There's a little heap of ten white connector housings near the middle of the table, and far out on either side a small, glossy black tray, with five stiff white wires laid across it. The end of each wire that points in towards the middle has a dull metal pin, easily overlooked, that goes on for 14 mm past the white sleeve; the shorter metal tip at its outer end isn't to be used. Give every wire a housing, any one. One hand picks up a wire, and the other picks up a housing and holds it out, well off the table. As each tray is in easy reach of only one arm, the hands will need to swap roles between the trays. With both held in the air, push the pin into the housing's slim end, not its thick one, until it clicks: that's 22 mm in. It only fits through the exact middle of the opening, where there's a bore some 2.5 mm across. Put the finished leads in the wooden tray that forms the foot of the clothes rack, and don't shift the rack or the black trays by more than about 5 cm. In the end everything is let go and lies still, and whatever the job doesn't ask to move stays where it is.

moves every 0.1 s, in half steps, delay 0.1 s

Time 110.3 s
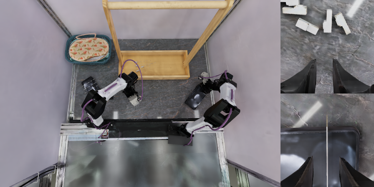C577 R621740316462587532566501575028 L487743299523589460416498445018

L506494476492506495500
L505492477493506496500
L504494479492506497500
L500494481494504498500
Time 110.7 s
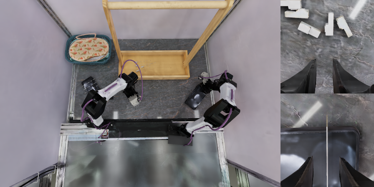C577 R621740316462587532566501575028 L488743299525588459416499446018

L497494486
L495496492
L497496498
hold
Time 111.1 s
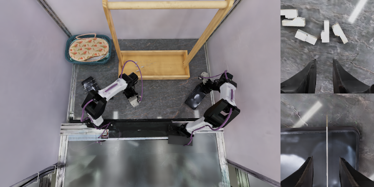C577 R621740316462587532566501575028 L488742296525587456414498448018

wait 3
R500504500 L501504503
R500508500 L502506501502502501500
R499514502 L503514499
R497522501 L503522499502506501500
R497526501 L503524499502506501500
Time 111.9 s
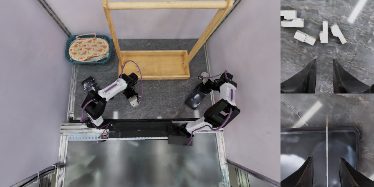C577 R621740316462587532566501575028 L488742296524586456414498448018

R497528501 L505524503503506499500
R497524501 L504522505
R497520501 L504520505
R498520499 L502518504
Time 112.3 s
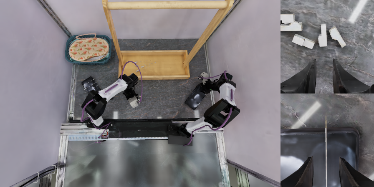C577 R621741316462587533566500575028 L488743295524586456413499450018

R497520498 L502516504
R497518498 L502516504
R498516499 L502516504
R498514499 L501516506
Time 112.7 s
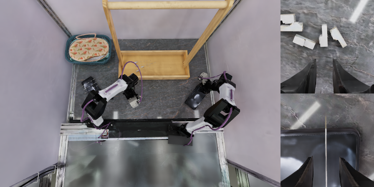C577 R621742316462587533566500575028 L489743295524587456413499451018

R498512499 L498514503
R498506499 L496514502
L497510501
L497504501
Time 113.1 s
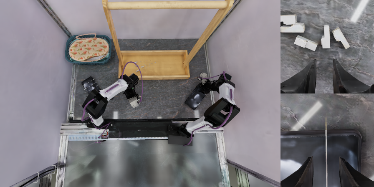C577 R621744316462587532567502575028 L489745296524586456413499451018

hold
hold
hold
R500502500 L497502501
